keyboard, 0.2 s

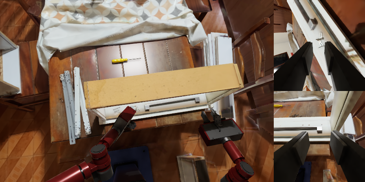R 392 871 129, -15 59 79, 98 0 18, 38. L 37 906 135, 43 69 58, -39 72 -57, 21. Camera 984, 7 96 26, 100 -7 0

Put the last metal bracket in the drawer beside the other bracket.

R> x1 L> a26 r10 s29 q4 l4 x1
